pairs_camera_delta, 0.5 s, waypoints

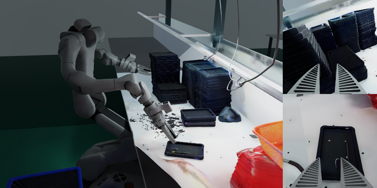R 178 246 1613, 57 80 19, -16 33 -93, 49. L 59 -169 2267, 92 29 25, 2 61 -79, 41. Camera 841, 0 -94 -34

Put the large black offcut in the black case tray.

R: position x=+8 y=-73 z=+178 rotation rx=+0.1 ry=-19.5 rz=-5.7 grip=+1 | L: position x=+0 y=+0 z=+0 grip=+1
